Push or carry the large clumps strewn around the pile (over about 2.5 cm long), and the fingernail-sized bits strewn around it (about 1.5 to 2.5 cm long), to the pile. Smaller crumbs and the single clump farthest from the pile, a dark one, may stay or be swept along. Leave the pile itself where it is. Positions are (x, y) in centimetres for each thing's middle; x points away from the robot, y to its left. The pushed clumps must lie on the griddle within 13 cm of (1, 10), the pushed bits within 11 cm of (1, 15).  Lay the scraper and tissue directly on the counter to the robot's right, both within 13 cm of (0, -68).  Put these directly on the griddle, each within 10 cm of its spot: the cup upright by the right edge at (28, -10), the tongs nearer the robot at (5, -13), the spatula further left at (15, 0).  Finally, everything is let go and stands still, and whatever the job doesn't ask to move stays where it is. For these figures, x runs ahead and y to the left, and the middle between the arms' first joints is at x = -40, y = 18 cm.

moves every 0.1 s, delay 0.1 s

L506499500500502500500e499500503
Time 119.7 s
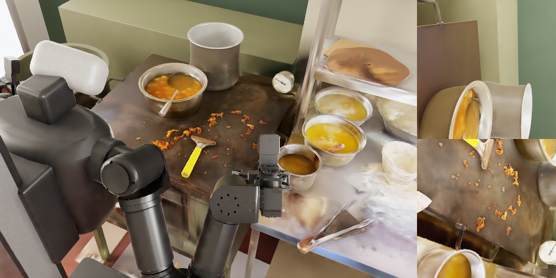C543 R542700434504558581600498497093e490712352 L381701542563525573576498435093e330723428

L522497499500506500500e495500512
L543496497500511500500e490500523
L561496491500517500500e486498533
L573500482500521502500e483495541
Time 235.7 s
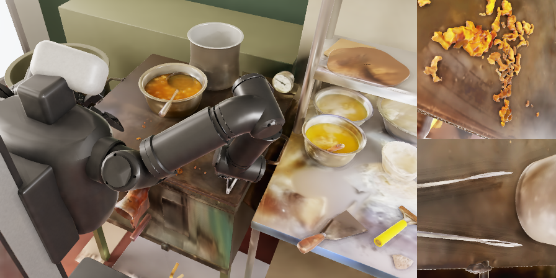C543 R532749481519577560595500469068e531622404 L434736501570571502503500400093e315700483

R499486497
R500486497
R500488497
R500488497499500500487
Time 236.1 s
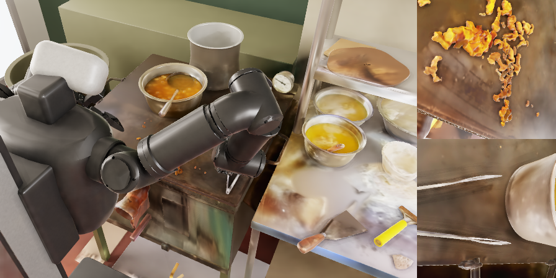C543 R532743481520577561595500469070e529617402 L434736501570571502503500400093e315700483

R500488496499500500487
R500486497500500500490
R500492497
R500497498
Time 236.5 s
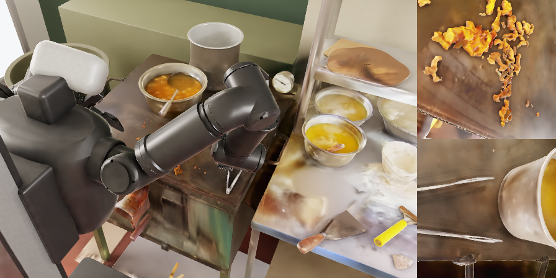C543 R532738481519577561595500469058e527613400 L434736501570571502503500400093e315700483

R500501497
R500502497
R500502497
R499501497
R500501498
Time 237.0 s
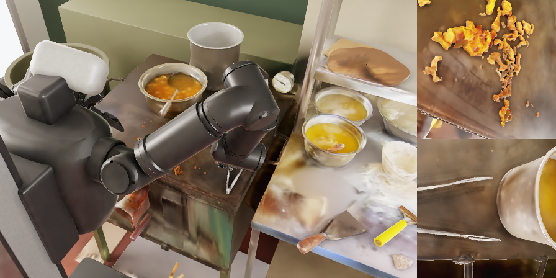C543 R532738480519577560595500469058e527612399 L434736501570571502503500400093e315700483

hold
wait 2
R505499498500501499500e500499498
R520497491499504498500e499497491
R540493482499508496500e498495481
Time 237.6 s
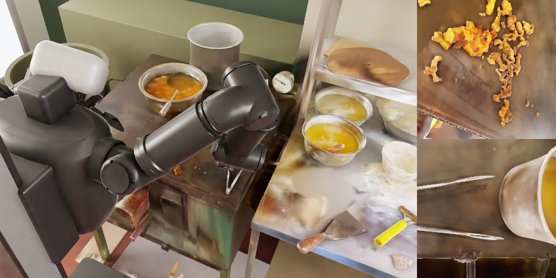C543 R535738478521578559594499467058e526612397 L434736501570571502503500400093e315700483

R558489473499512495500e497494472
R567488461499515495500e496495464
R571487451499518495500e495497458
R569490441499520497500e494500454
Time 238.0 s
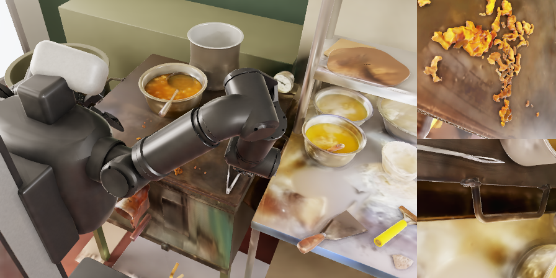C543 R560734462538578550586492449058e524610384 L434736501570571502503500400093e315700483

R563494435500520499500e493504453
R552501430500520502500e492509453
R539508431500520504500e492513456
R528514437501518505500e493517460
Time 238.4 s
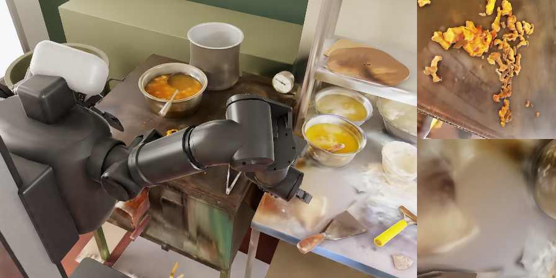C543 R581735433549579536568492427058e521613367 L434736501570571502503500400093e315700483

R516519444501515506500e494519465
R507522453501513507500e495519471
R502520464501510506500e496517478
R499516476501507505500e497513484
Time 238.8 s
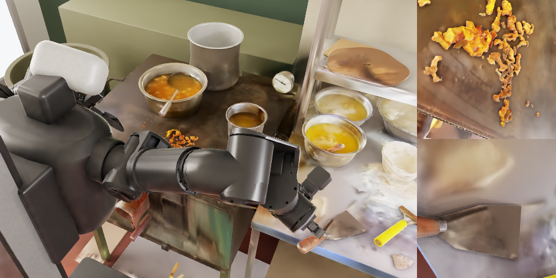C543 R585743413547584528553498415058e519619355 L434736501570571502503500400093e315700483

R498510487501504503500e499509491
R500504497e500504496
hold
hold
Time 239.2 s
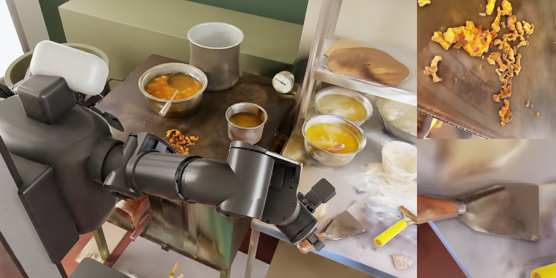C543 R585746409546585527550500413058e519622352 L434736501570571502503500400093e315700483

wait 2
R502505502
R505510504
R506513504
R507513503
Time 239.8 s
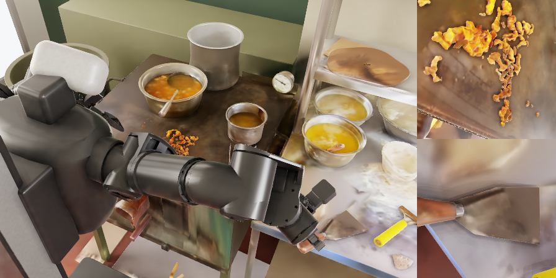C543 R586749411546585527550501414058e521625352 L434736501570571502503500400093e315700483

R506509502
R506508502
R507510503
R507512504
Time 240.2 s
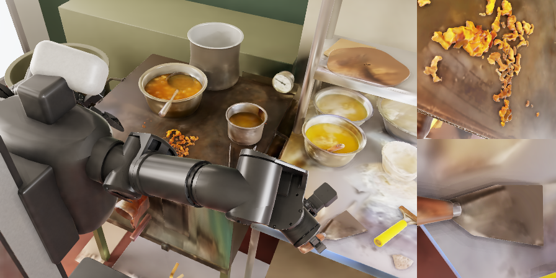C543 R588754411545585527550501414058e524629354 L434736501570571502503500400093e315700483

R507512504
R506507503
R504502502500500500460
R503500501500500500460
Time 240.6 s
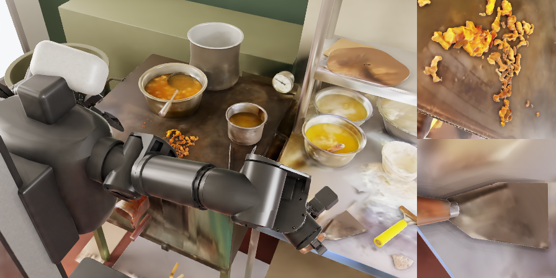C543 R590757412546585527550500414049e526632355 L434736501570571502503500400093e315700483

R501500501500500500460
R499500501500500500469
R499500501500500500469
R500500501500500500469
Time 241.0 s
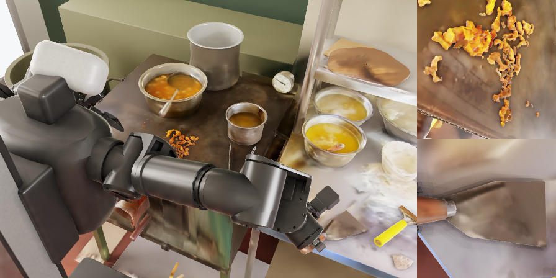C543 R590757412546585527550500413032e526633355 L434736501570571502503500400093e315700483

hold
R499499501
R499494501
R500488500
R503489500
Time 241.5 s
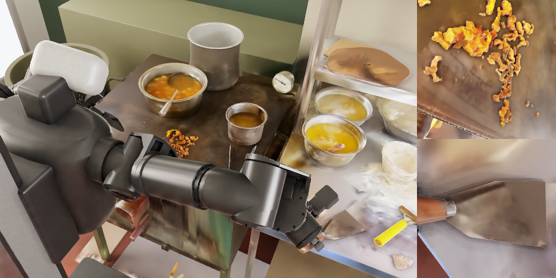C543 R589756412545585527550500414032e525632354 L434736501570571502503500400093e315700483

R504488501504500492490
R502487501508500486490
R497491495508501486490
R497492494508501487490
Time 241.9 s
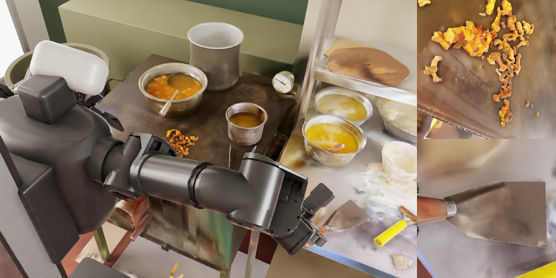C543 R591749414559573534550500414032e524631353 L434736501570571502503500400093e315700483

R498491496508500487490
R497492496508500486490
R497493496508501486490
R497495495507501487490
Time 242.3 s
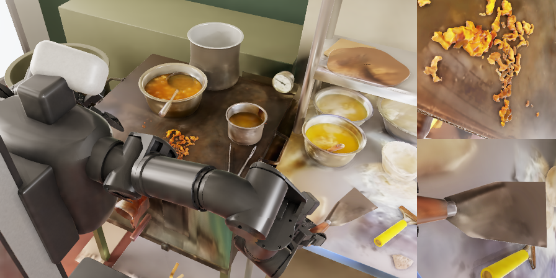C543 R591744414573553543550501414032e525636352 L434736501570571502503500400093e315700483

R499498495504500493490
R499503495
R501500498
hold
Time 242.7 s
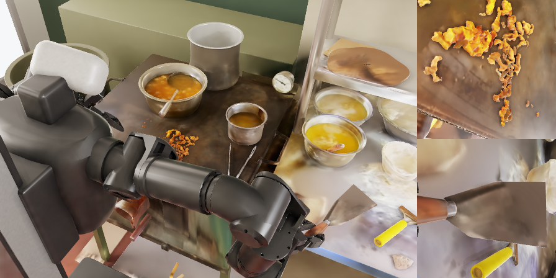C543 R591744413576547545550501414032e527641352 L434736501570571502503500400093e315700483

hold
R501499499
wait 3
R496500509500498501490e500501499
R484500534503493503490e500503498
R468496567507486506490e500508497
R452487595509480507490e500511497
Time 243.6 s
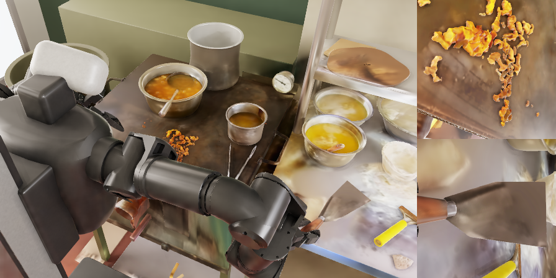C543 R584745425569550553559505419032e526643352 L434736501570571502503500400093e315700483

R440473607510476505490e500513497
R433459606511473503490e501513498
R433452594510473501490e501512499
R439451575508476498490e501510500
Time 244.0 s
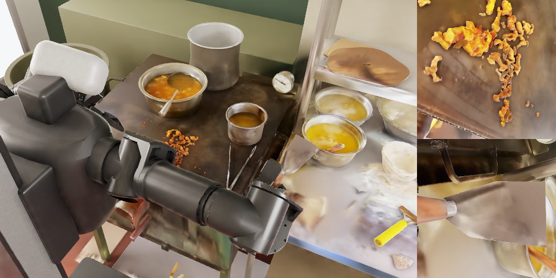C543 R557734466540546579583517447032e527647351 L434736501570571502503500400093e315700483

R451457554506481496490e501508501
R470470532504488497490e501505500
R489485514503495499490e500502500
R498495504
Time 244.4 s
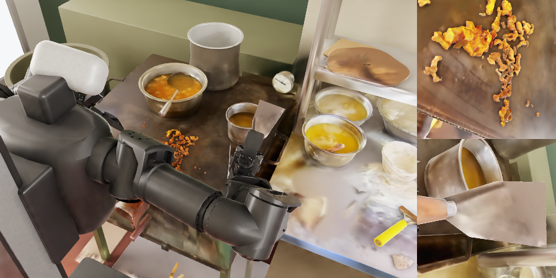C543 R544722481526540588592517465032e527650351 L434736501570571502503500400093e315700483

R499499501
hold
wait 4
R492502509499496499490e503503505
R473509528497487497490e512511519
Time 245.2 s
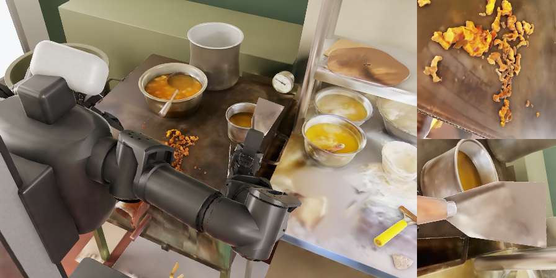C543 R542723482524540588593516467032e529652354 L434736501570571502503500400093e315700483

R452512550496478494490e520521536
R440512561496474491490e522527549
R440510559497475491490e518529552
R451506549498480492490e512525546
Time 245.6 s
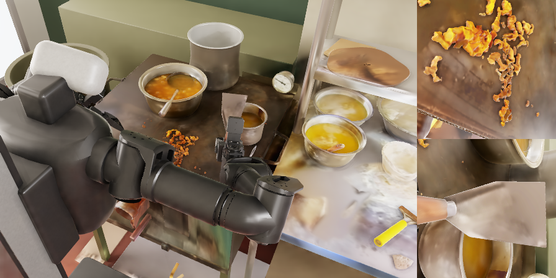C543 R519730503497546589600505501032e535659367 L434736501570571502503500400093e315700483

R471501532499489495490e506516530
R490495515501496498490e502506512
R500497504
R502500500
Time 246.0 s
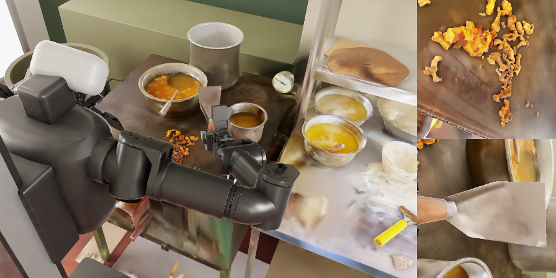C543 R512730512490547588599500511032e537665377 L434736501570571502503500400093e315700483

hold
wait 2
R501506500494500499490
R501512500489500498490
R501507503491500498490
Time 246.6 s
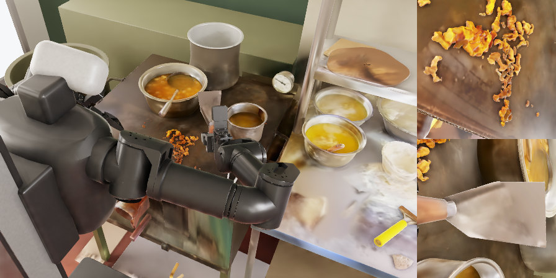C543 R512735510490555583599500511032e538665379 L434736501570571502503500400093e315700483

R501506504491500499490
R502511502488501498490
R501507504490501498490
R501506505491500498490
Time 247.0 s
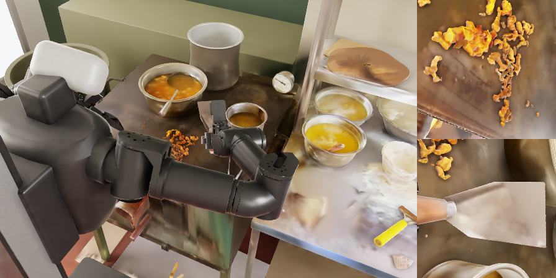C543 R512740510492568573599501511032e539665386 L434736501570571502503500400093e315700483

R502510503489500498490
R501509503490500498490
R501508504490500498490
R502510503489500498490
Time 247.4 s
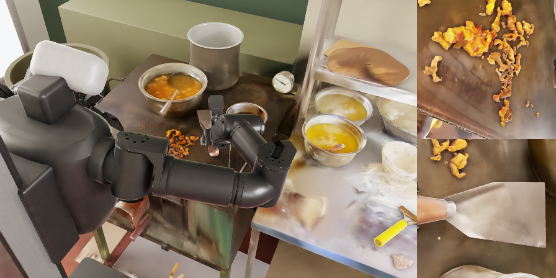C543 R512746510493580560599500511032e539666396 L434736501570571502503500400093e315700483

R501509504490500499490
R501509504495500499490
R501512502
R501510499
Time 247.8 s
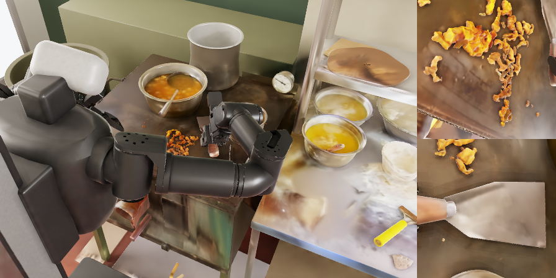C543 R513749511494584553599500511032e538667403 L434736501570571502503500400093e315700483

R499506498
R499501500500500500522
R500500500500500500522
R500494499500500500519
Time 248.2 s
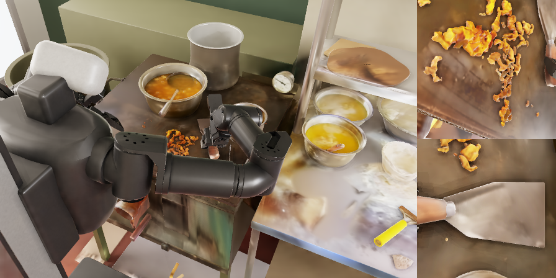C543 R512750511494585553599500511045e538667403 L434736501570571502503500400093e315700483

R500489498500500500509
R501485498
R502483499
R502483498
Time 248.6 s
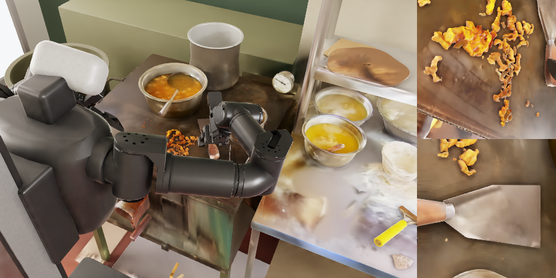C543 R512746510494585553599501511053e538666402 L434736501570571502503500400093e315700483

R502483498
R502485499
R502485499500500500539
R502485498500500500539
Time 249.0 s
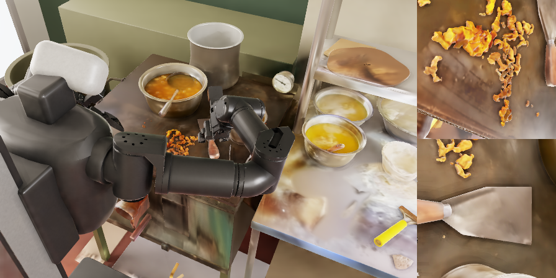C543 R512740509493585552599501511062e539664401 L434736501570571502503500400093e315700483

R502484499500501499530
R501484498500501499513
R500486499
R501493500
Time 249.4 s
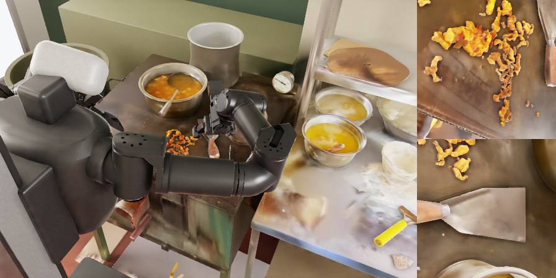C543 R512735508494585552599500511093e539662401 L434736501570571502503500400093e315700483

R501497500
hold
hold
hold
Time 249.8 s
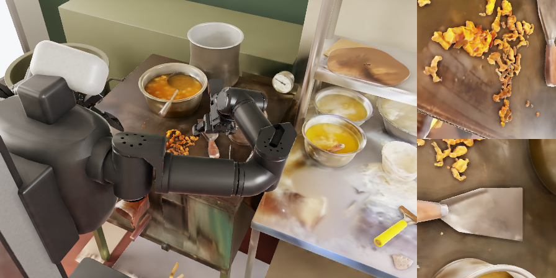C543 R512734508494585553599500510093e539661401 L434736501570571502503500400093e315700483

hold
hold
hold
hold
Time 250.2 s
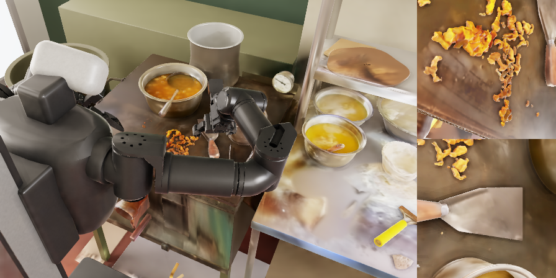C543 R512734508494585552599500510093e539661401 L434736501570571502503500400093e315700483

hold
hold
hold
hold
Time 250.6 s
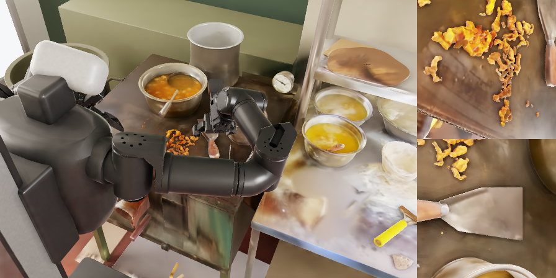C543 R512734508494585552599500510093e539661401 L434736501570571502503500400093e315700483

hold
hold
hold
hold
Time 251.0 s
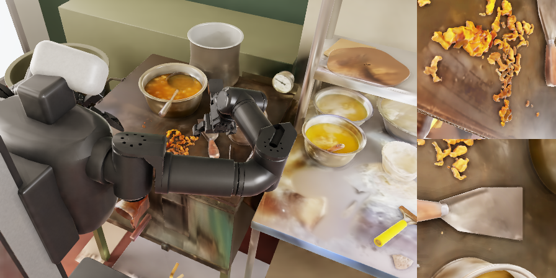C543 R512734508494585552599500510093e539661401 L434736501570571502503500400093e315700483

done
